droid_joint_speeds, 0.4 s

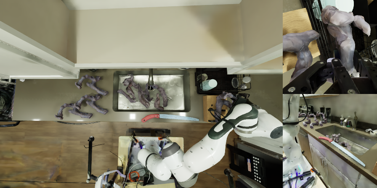R joints -32 17 -26 -83 37 115 36, 511 -533 264, 53 -2 -85, 83 -20 52, 26. Camera 420 54 1150, 9 6 -99, 5 -100 -6

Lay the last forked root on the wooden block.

[0.00, 0.01, 0.00, -0.04, 0.02, 0.04, -0.03, 1.00]
